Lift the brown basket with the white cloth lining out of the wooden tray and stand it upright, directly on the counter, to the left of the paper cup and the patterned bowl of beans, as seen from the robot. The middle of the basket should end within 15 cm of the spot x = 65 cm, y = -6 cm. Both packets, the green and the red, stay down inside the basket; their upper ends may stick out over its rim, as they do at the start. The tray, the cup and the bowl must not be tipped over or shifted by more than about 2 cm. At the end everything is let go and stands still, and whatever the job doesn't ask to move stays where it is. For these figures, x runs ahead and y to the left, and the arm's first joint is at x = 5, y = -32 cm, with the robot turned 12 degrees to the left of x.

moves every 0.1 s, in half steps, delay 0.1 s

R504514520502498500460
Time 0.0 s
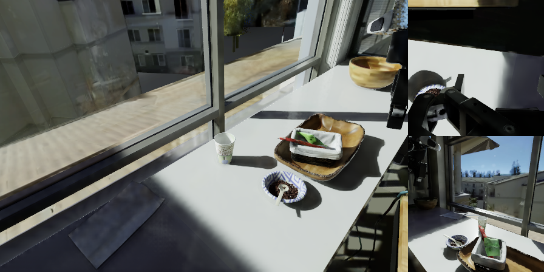C534 R590566346492595471441472424088e687504291

R509528539504498500460
R513544563508496497460
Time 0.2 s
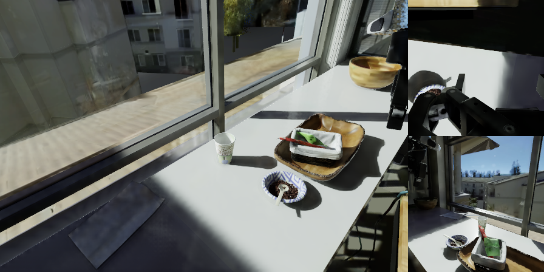C534 R590566347492595471441472424080e687503291

R517554583510494497464
R518558587512494497474
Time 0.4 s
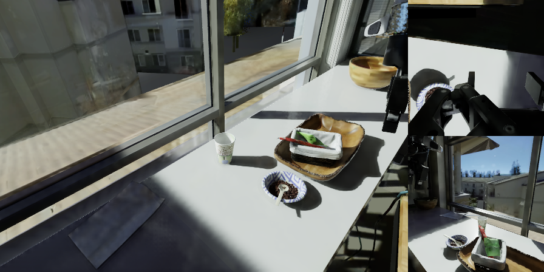C534 R591569351493596472441473423059e687503292

R520558589512492497484
R520560591514492495495
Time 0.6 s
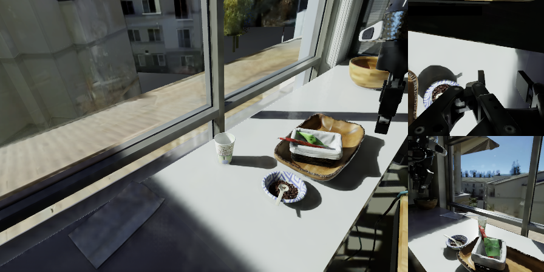C534 R592573356493596475442476422040e685501293

R520556587516492495500
R520556589516492495500
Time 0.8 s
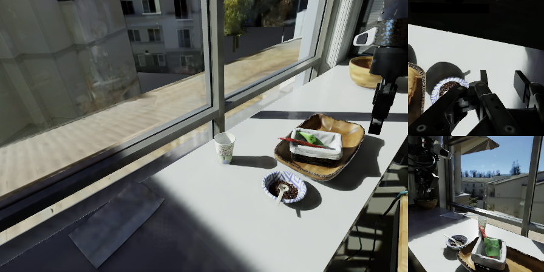C534 R593577362495597477444478420038e683499294

R520558589518490494500
R520556587518490494500
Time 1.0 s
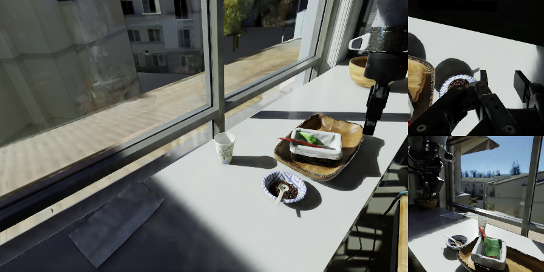C534 R594581368496598481445482419038e680498296

R522558588518490494500
R522558588518490494500
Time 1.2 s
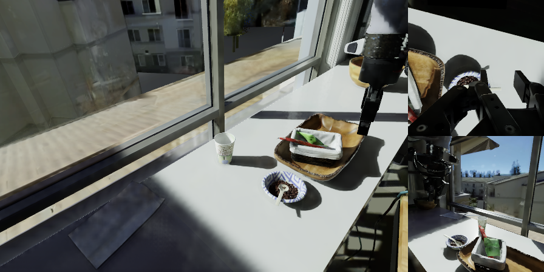C534 R596585373498599485446486417038e678496298

R522556586518490494500
R522558588518488494500
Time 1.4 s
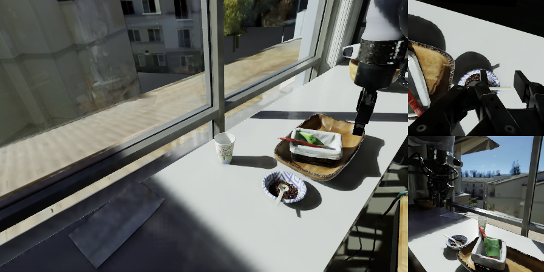C534 R597589379499599489448490415038e676495299

R522558588518488494500
R522558586518490494500
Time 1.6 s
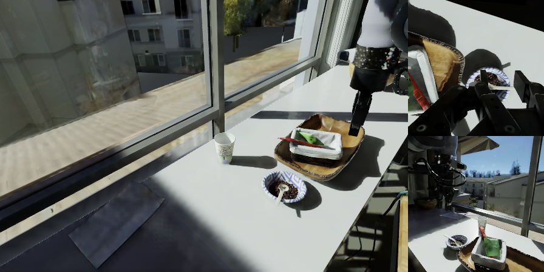C534 R598593385500600493450494414038e673493302

R524560586516490495500
R524562586516490495500
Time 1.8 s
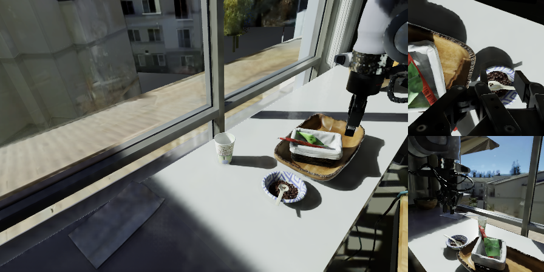C534 R599597391501600497452498412038e670492304

R523560584516490495500
R521564584516490495500
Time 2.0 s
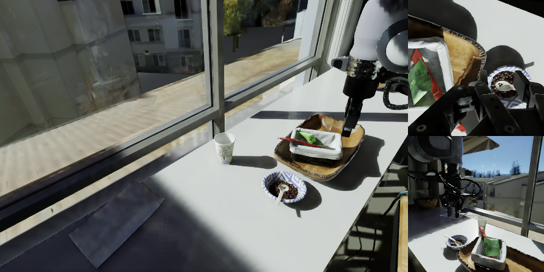C534 R601601396502600500454501411038e667490307

R521568582516490495500
R521568580514490495500
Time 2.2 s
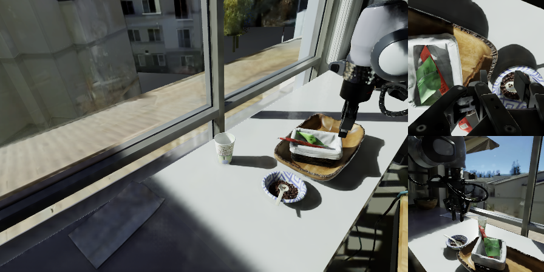C534 R602605401503600504455505411038e663489311

R520568573512492495500
R520562567510494495500
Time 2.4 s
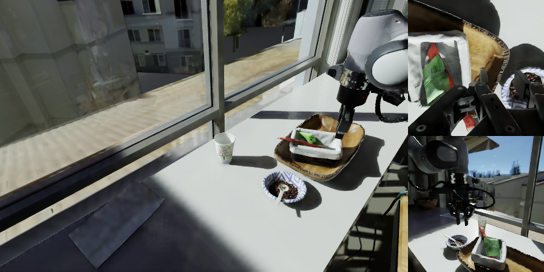C534 R603610406503600507457508410038e659488315

R517554559508494495500
R514544551506496495500
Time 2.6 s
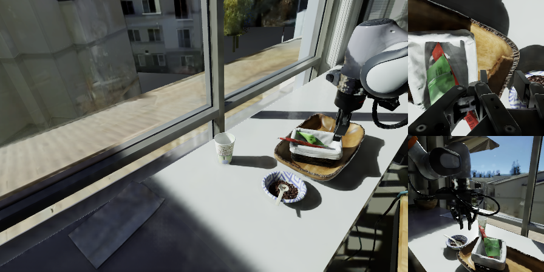C534 R604615410504600509458509410038e655488318

R510536545506496497500
R510528541506496497500
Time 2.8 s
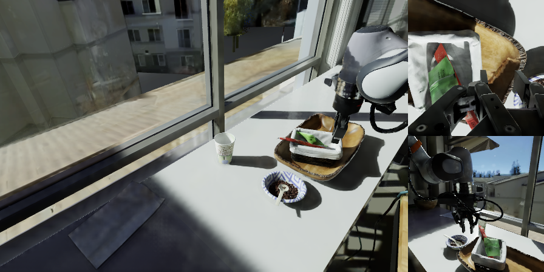C534 R605619412504600509458510410038e652487322

R507524536
R507518532
